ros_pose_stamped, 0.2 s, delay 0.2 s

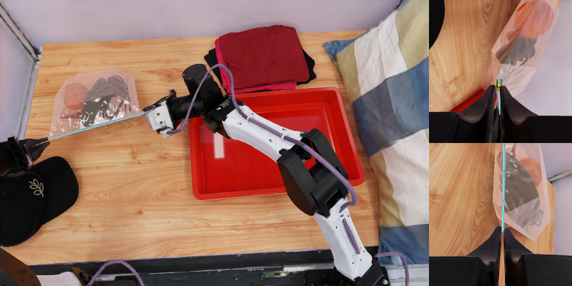R 434 171 126, 0 96 -28, 70 20 68, 2. L 352 423 141, 68 -12 -72, 73 20 66, 6. Camera 11 17 866, 40 -2 -92, -5 -100 0
right_pose: {position: {x: 0.4342, y: 0.1709, z: 0.1256}, orientation: {x: -0.302, y: -0.742, z: -0.554, w: 0.228}}
right_gripper: {position: 0.0019}
left_pose: {position: {x: 0.3519, y: 0.4232, z: 0.1410}, orientation: {x: 0.602, y: 0.706, z: 0.190, w: 0.322}}
left_gripper: {position: 0.0061}

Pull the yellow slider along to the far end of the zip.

right_pose: {position: {x: 0.4358, y: 0.1700, z: 0.1265}, orientation: {x: -0.308, y: -0.740, z: -0.556, w: 0.221}}
right_gripper: {position: 0.0000}
left_pose: {position: {x: 0.3504, y: 0.4323, z: 0.1466}, orientation: {x: 0.605, y: 0.698, z: 0.193, w: 0.332}}
left_gripper: {position: 0.0004}
